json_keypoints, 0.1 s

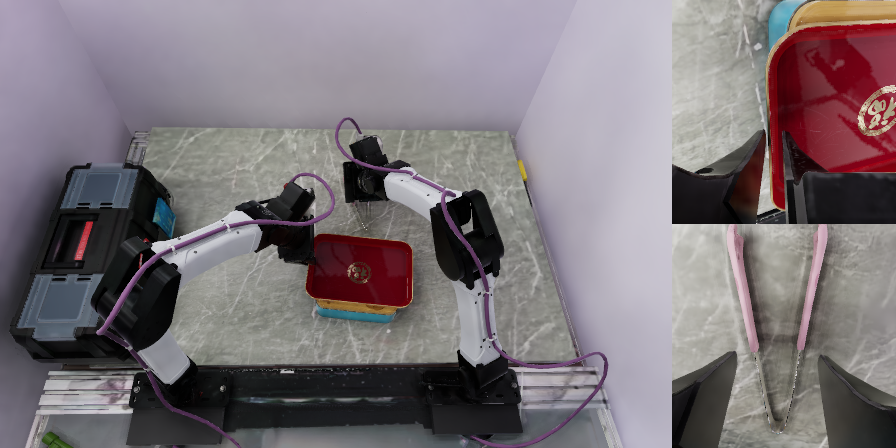R 477 -94 52, 59 9 -80, 11 -99 -2, 62. L 269 42 96, 31 -35 -89, -11 -94 33, 15. Camera -172 13 979, 52 -3 -86, -1 -100 3
{"right": {"points": [406.2, -104.1, 149.0, 472.2, -53.2, 53.4, 481.5, -134.3, 51.5]}, "left": {"points": [231.8, 83.7, 202.5, 267.1, 25.8, 102.0, 270.9, 58.6, 90.5]}}

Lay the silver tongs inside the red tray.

{"right": {"points": [412.8, -101.3, 127.2, 476.2, -51.6, 29.6, 486.2, -131.4, 28.6]}, "left": {"points": [225.5, 94.0, 213.8, 263.5, 33.9, 115.6, 267.3, 66.9, 103.2]}}
